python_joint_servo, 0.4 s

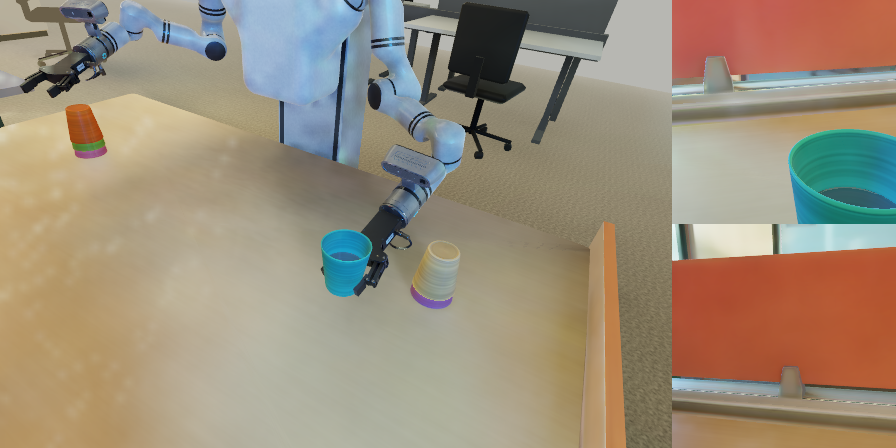R joints -10 121 -56 -103 -102 -59 119, 425 -329 216, 93 25 -27, 25 -97 -2, 64. L joints -7 -120 28 62 107 65 -87, 429 423 86, 91 -15 -39, -16 -99 -2, 61. Camera 852 616 513, -73 -37 -58, -50 86 8
right.servo_j([-0.167, 2.111, -0.977, -1.795, -1.789, -1.032, 2.069])
right.gripper.move(0.064)
left.servo_j([-0.124, -2.095, 0.493, 1.090, 1.870, 1.129, -1.527])
left.gripper.move(0.061)

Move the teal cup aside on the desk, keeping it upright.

left.servo_j([-0.168, -2.046, 0.532, 0.834, 1.737, 1.042, -1.323])
left.gripper.move(0.051)
